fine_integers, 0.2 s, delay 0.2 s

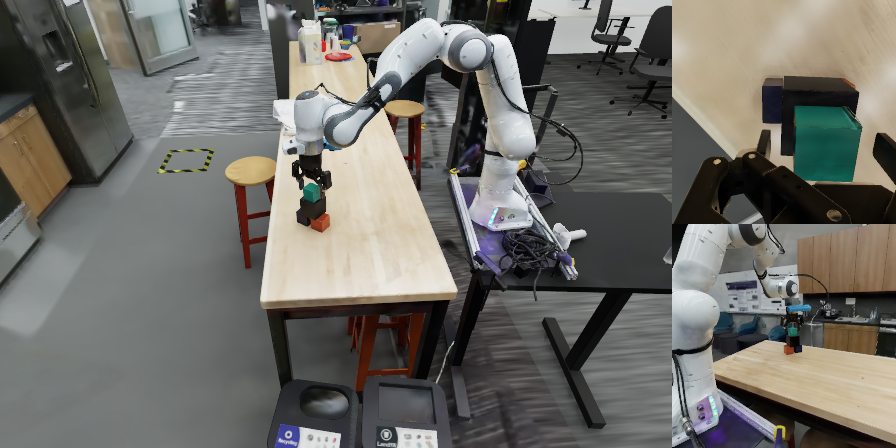R 634 77 138, 0 1 -100, -85 52 1, 88. Camera 492 1149 873, 4 -78 -63, -100 -6 0
63378,7684,13844,-15373,27389,167,8799

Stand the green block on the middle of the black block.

62196,7456,21664,-15418,27425,50,8838
